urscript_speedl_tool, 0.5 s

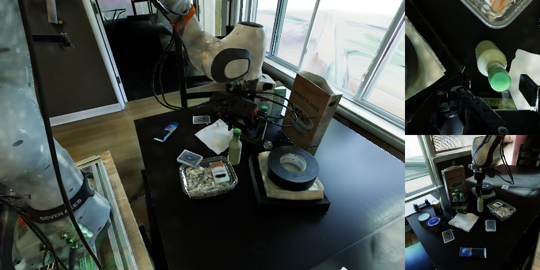R 118 459 554, 0 100 1, -82 0 57, 64. Camera 618, -2 65 76, 100 3 0

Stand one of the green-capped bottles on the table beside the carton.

speedl(in_tool([0.001, 0.000, -0.113, 0.00, -0.01, 0.00]), a=5)
rq_move(2)
